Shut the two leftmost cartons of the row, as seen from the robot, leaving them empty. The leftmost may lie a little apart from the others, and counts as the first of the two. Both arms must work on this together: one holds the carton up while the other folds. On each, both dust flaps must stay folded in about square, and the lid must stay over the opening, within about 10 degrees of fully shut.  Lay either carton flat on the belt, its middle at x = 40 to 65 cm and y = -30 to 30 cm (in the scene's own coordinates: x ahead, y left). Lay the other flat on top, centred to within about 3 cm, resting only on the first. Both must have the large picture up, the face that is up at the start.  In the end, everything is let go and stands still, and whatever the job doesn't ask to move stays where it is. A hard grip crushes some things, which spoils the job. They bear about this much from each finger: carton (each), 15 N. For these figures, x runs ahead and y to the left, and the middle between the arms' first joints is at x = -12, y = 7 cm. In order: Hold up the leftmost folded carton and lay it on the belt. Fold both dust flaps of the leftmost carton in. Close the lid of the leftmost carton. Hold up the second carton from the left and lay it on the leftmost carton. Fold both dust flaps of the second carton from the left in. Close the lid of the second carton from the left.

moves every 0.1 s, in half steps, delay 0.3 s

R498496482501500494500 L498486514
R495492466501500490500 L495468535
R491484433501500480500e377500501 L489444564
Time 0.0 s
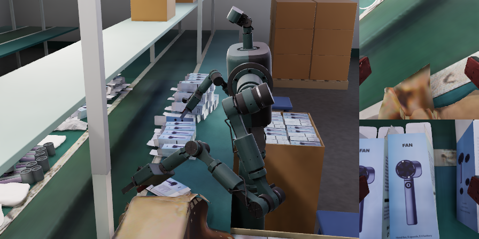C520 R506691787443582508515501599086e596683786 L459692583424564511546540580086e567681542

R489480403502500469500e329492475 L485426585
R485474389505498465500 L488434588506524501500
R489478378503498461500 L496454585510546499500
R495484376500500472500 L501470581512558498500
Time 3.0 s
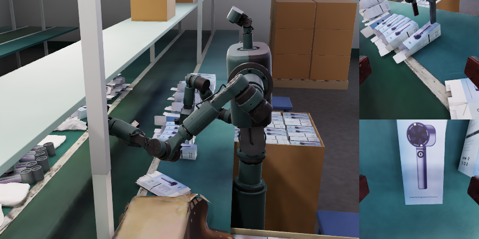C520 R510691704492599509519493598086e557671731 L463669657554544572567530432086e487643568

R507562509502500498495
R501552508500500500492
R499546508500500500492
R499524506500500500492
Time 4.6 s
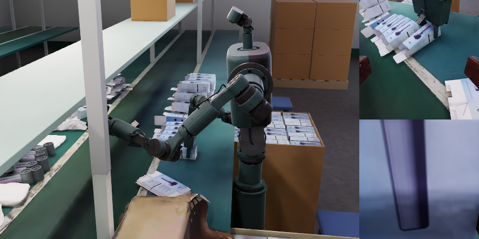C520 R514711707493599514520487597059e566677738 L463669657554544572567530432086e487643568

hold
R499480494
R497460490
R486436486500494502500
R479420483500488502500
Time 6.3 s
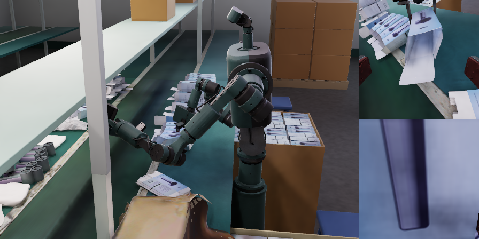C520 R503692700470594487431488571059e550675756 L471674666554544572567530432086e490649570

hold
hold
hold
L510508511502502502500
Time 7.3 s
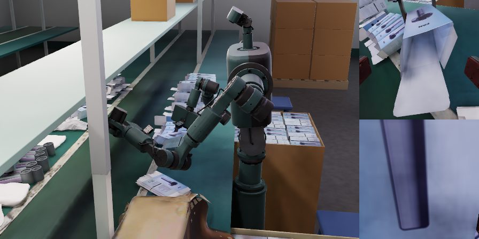C520 R502692701468594486429486569059e546673761 L477680673552544573565535433086e494656572

L504504501500500500460
L500500500500500500460
L500500500500500500460
L500500500500500500471
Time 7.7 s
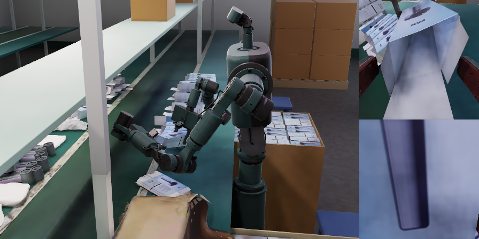C520 R502692701468594486429486569059e546673761 L480683676552543574564538433054e497659573

L500500500500500500488
hold
hold
hold
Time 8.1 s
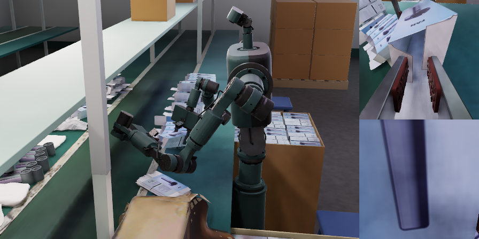C520 R502692701469594486429486569059e546673761 L480683676552543574564538433014e497659573

hold
L505502507
L510506513
L507504507
hold
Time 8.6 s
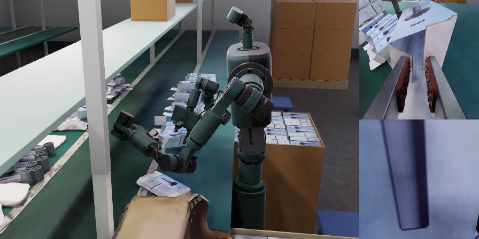C520 R502692701469594486429486569059e546673761 L480683676551543574564538433013e497659573

hold
hold
L484494486495498495500
L470488472490496487500
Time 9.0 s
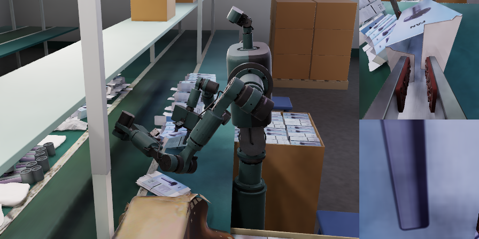C520 R502692701469594486429486569059e546673761 L482684677552543574564538433013e497659574

L451480452483494480500
L437474436476492475500
L438504446481494478500
L446534459488496484500
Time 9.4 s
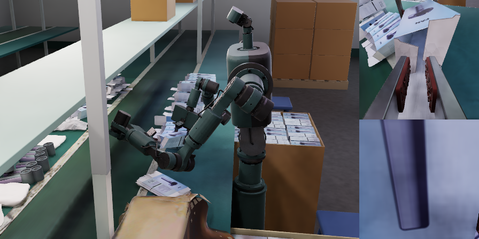C520 R502692701469594486429486569059e546673761 L476682672554544572569527433013e494655575

L479550491493498491500
L507558521
L529514536
L542468543
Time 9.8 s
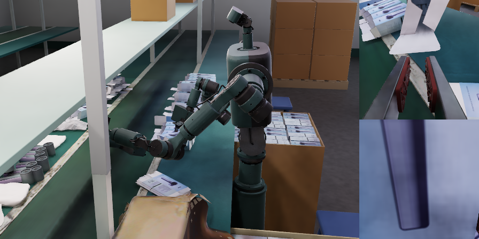C520 R502692701469594486429486569059e546673761 L465687663557545569574510433013e489648577

L546452538
L545446532
L540462529
L538476527
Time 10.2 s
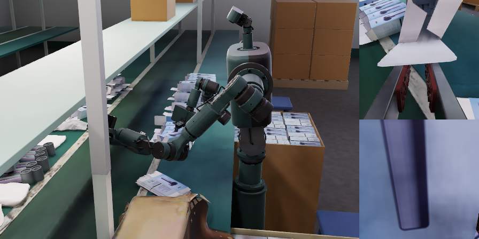C520 R502692701469594486429486569059e546673761 L473684672557545569573510433013e491651579

L530490524
L521500519
L512500511
L505500503
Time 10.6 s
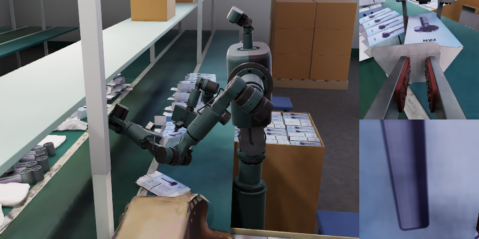C520 R502692701469594486429486569059e546673761 L481677677557544569573511433013e493655579

hold
hold
L490492485
L480486469
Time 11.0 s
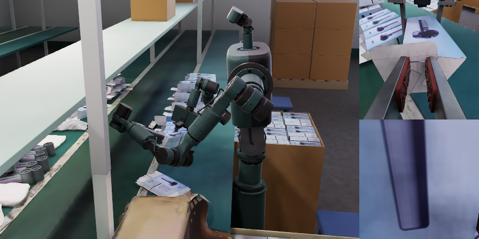C520 R502692701469594486429486569059e545673762 L482678679557544569573510433013e494655578

R482504504502504498500e467480523 L462476447503500504540
R465508509501510496500e453472529 L446468433505502507540
R430514522505520493500 L436468430512504514540
R401520528507528491500 L432470435517506522540
R388524534507532489500 L447478453512504516523
